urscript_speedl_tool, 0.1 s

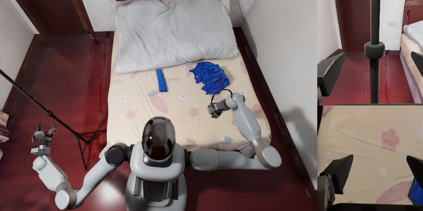R 402 1153 571, -21 95 21, -24 -26 93, 74. L -792 1123 471, -20 -2 98, 98 0 20, 90. Camera 1457, 1 88 48, 100 -1 0

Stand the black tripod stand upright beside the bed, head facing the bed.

halt
